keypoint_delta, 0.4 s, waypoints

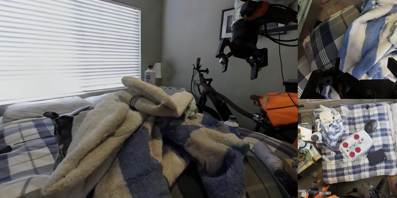R 274 46 485, -23 89 -40, -97 -23 5, 89. Camera 479, 0 24 97, 100 -1 0

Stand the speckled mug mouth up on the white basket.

R542522639457445413503516542
